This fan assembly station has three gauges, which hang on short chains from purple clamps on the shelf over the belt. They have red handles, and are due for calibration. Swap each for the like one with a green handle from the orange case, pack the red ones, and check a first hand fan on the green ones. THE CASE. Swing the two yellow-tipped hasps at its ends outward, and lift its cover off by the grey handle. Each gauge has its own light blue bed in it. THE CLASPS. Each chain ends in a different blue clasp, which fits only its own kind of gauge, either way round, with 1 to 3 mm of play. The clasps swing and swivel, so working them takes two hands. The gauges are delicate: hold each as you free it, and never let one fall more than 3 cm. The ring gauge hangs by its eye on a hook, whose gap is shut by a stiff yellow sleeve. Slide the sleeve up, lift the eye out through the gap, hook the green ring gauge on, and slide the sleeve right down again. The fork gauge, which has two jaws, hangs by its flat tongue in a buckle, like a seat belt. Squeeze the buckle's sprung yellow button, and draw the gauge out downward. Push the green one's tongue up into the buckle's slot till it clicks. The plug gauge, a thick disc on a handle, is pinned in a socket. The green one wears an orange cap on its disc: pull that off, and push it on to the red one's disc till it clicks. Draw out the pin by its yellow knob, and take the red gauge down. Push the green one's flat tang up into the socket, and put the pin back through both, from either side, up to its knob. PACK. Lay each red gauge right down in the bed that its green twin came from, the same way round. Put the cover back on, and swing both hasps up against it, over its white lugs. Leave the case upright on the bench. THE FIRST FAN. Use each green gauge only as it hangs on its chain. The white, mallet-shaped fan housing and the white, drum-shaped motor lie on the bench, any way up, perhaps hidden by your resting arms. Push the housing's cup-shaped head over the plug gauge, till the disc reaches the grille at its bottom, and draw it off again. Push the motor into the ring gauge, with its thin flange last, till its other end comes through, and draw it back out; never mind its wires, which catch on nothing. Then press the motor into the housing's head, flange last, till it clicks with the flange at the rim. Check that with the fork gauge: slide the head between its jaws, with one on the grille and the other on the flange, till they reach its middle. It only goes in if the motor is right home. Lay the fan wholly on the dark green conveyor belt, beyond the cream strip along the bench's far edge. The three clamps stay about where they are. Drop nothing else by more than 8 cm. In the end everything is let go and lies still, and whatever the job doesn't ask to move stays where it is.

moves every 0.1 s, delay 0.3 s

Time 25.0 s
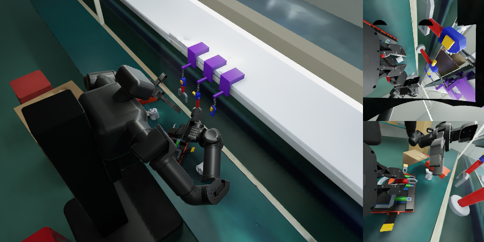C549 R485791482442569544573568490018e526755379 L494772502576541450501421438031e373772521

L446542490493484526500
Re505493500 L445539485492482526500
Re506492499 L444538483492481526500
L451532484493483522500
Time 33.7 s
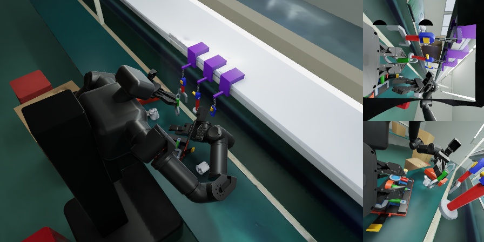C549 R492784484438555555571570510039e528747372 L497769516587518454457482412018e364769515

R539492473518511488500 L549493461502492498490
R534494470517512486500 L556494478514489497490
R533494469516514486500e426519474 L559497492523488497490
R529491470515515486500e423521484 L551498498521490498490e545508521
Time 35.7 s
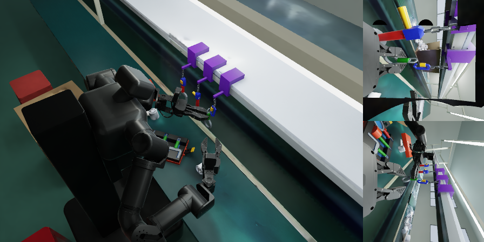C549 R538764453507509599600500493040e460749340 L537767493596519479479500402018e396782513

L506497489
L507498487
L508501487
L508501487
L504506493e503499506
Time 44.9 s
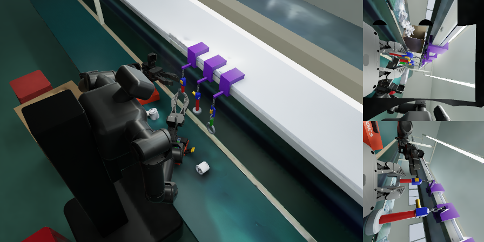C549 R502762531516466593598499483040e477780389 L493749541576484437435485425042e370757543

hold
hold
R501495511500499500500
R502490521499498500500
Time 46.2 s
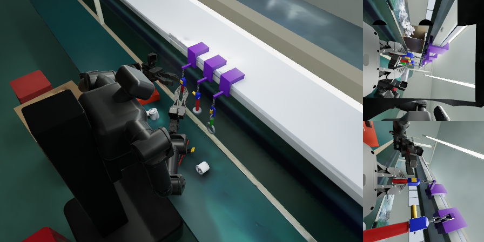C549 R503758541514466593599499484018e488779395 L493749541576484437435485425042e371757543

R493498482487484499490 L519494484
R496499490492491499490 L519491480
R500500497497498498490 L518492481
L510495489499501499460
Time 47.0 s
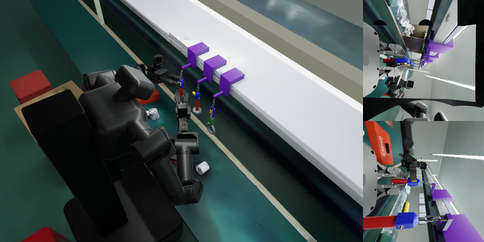C549 R500757534489487599599499511018e503773383 L502747535576485437436484425025e375760543

L500499499500500500483
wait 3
R499503500
R499505499
R499507499
R499506499
R499506499
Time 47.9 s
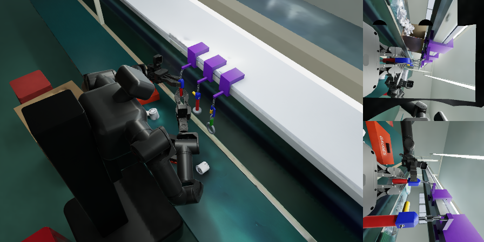C549 R500757533489487599599499511018e503773383 L502747534576484437435485425018e375760543

R499507499
R499508499
R499505499
R499502500
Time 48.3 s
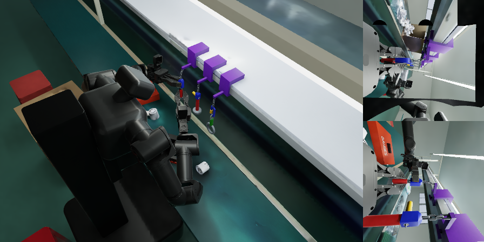C549 R500759533489487599599499511018e502773382 L502747534576485437435485425018e375760543

hold
hold
hold
hold
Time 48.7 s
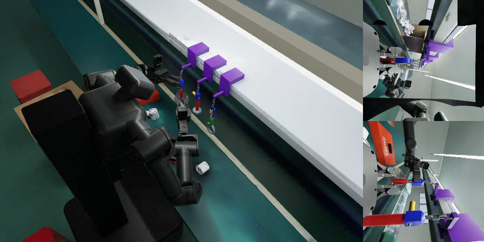C549 R500761533489487599599499511018e502773381 L502747534576485437435485425018e375760543

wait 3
R499513497
R499526493
R502523475492496505490
R507509458486493509490
R514495447484492509490 L502501505507502500490
R515495445481490510490e530450449 L504502509513505501490
R521495448480489510490e530446459 L506503512514505501490
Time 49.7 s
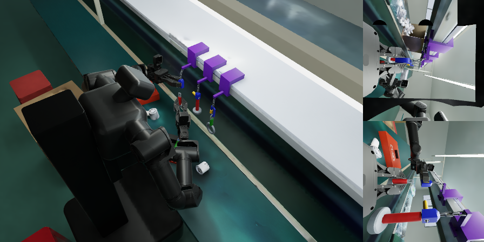C549 R499770526484494599598506516018e503769375 L502747534576485437435485425018e376759544

R527496452481490511490 L506502512513504501490
R532505455479493511490 L504501508507502501527
R534512457478495511490 L502500504502500500527
R533523459476498511490 L501500502500500500522
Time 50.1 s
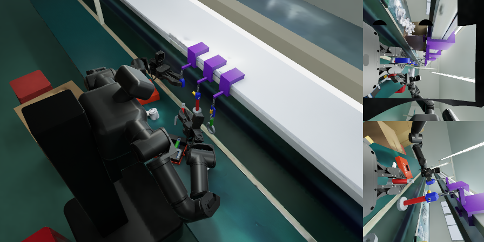C549 R504770504466518593591532527018e515750357 L503748537572496430430497428018e380757549

R531531460475501510490 L501502502500500501509
R526536461475503510490 L488503513
R523540463475504510490 L475503525
R520535470479504508490 L474515515494493513491
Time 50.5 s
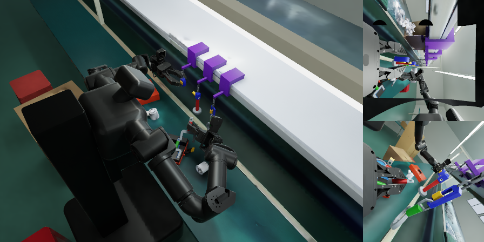C549 R514779485454540579580557518018e524733352 L504747538571500429429500429042e381755551

R517527478484504506490 L477527497489488524491
R511512490492502503490 L478535477487489529488
R506501500e500506504 L482535472487488530492
R503497503e499505501 L487535465486488531495
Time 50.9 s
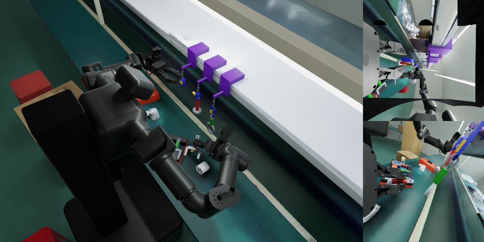C549 R521796470450558564571570492018e527732355 L496751544575504435435487425040e372749550

R503498502 L492533463485488530500
R504498501 L498534457484489529500
R504498501 L504535454483489529500
R503498501 L504536451484488529500
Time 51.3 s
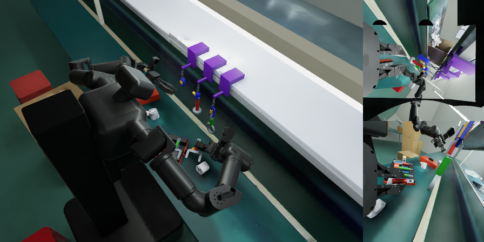C549 R522798468449560562569571488018e528734357 L490765533581526447466447422030e359741546

R502498501 L502537450485487529500
L498537448485487529500
L495538448486486529500
L493537447487485528500e514549474
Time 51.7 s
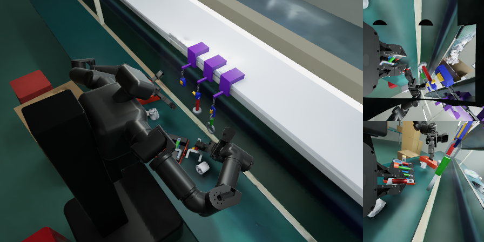C549 R523797468450560562570571488018e528734357 L492782513574551456517422439030e361743547

L493534445486485526500e516560459
L495527451488487522500
L496523459490489519500
L499510477494494510500
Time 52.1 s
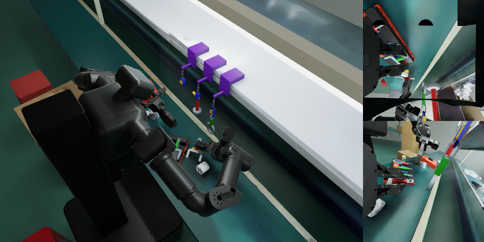C549 R523797468450560562570571488018e528734357 L490797497559570461558429460030e366753543

L501501490498500502500
hold
hold
hold
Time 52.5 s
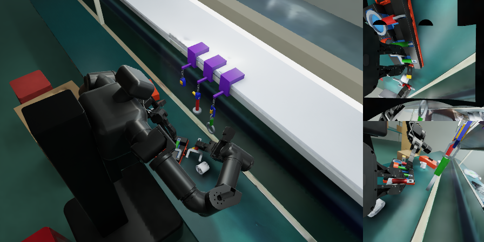C549 R523797468450560562570571488018e528734357 L489805484548577459576440476030e372768530

hold
L505508495500500499500
L510516490500501498500
L510518488499501495500
L510516490498501492500
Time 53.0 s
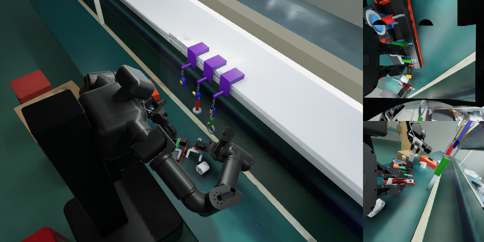C549 R523797468450560562570571488018e528734357 L489805484549577459576439476030e372768529

L506515492497501492495
L505513495497500492495
L501509498498500496471
L498504499500500500473
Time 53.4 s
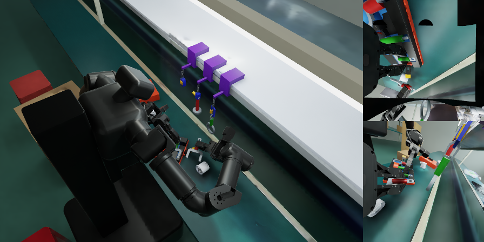C549 R523797468450560562570571488018e528734357 L494811479556571457569432476029e373770527

L500500500500500500483
L500500500500500500483
L500487500500500500483
L500473500
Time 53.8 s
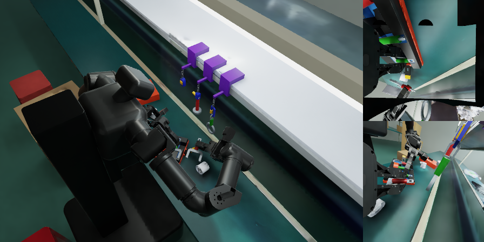C549 R523797468450560562570571488018e528734357 L495814478559567456566428478018e371769527

R482498509499501500490 L496452505500505496490
R463495518 L491440511501510493490
R445494525 L482441526504519487490
R438498528 L475446534505526482490
R447507524 L482467547513520476490e483441536
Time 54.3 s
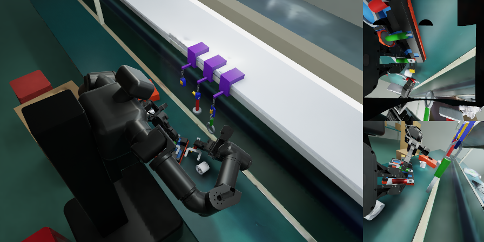C549 R517796472451561562570570486018e527737358 L492797480557565451562426474018e370762534

R461515518 L490482547517513471490e475467504
R481524509 L495497539516506472490
R491528503e488519506 L503504537517501473490
R498519500e492512503 L509501536518498474490
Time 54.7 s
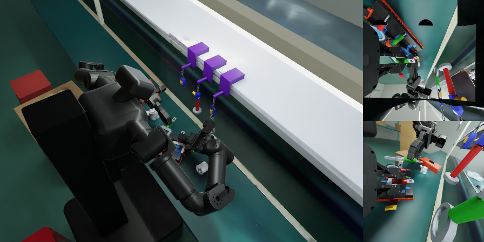C549 R499798481451561562570570487018e525744362 L485781492560554440526417451018e365745548

R497506500 L514495539521498474490
L519489541524498476490
L523486544527497479490
L526482545529496480490
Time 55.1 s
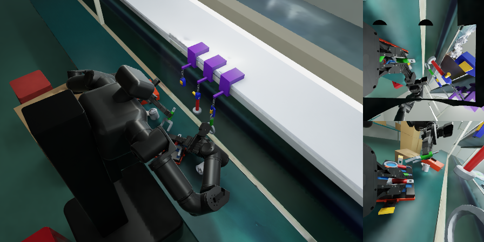C549 R496806482450561562570570487018e522750364 L487782509578541452492432427018e355750535

L528482546530496481490
L525484539525497485490
L521486534521497488490
L511492518512498493490
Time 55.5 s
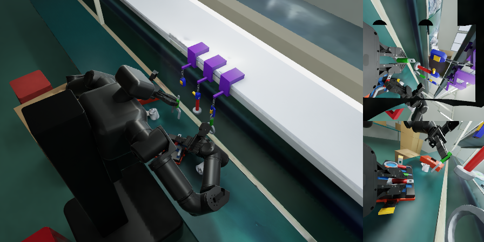C549 R496806482450561562570570487018e522750364 L497776529591531472481473406018e355754531

L503498504502500498490
hold
hold
hold
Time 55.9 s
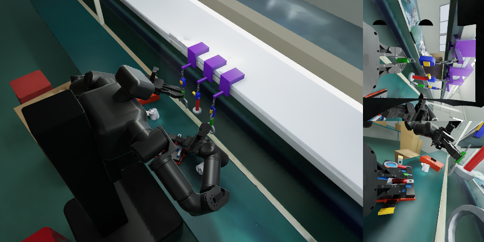C549 R496806482450561562570570487018e521750364 L504772540596524483482500402018e359756533

hold
R500502500
R500505500
R500506499
R499506499
R499506500500499501490
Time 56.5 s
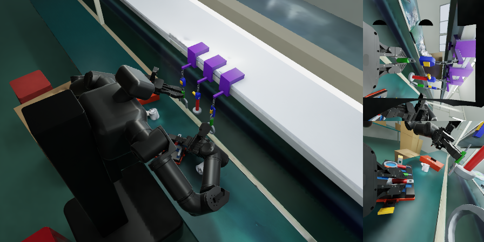C549 R496806482450561562570570487018e521751364 L504772540596524482482499402018e359756533

R499506500
R499504500
R499504500
R498504500
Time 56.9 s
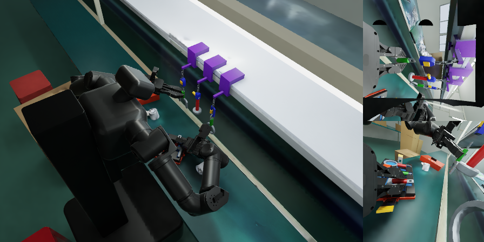C549 R496808482449560562569571488018e521751364 L504772540596523482482499402018e359756533

R498504499
R500504498
R501504497
R501505496
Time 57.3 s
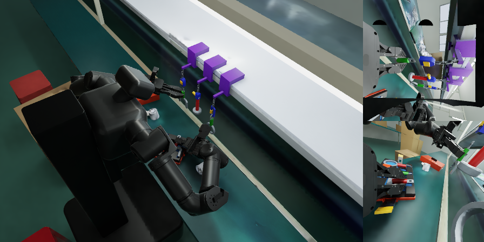C549 R495809483449560562569571488018e521752364 L504772540596523482482499402018e359756533

R501506495498500500490
R501508495493500502490
R501510495490500503490
R501507498493500501490
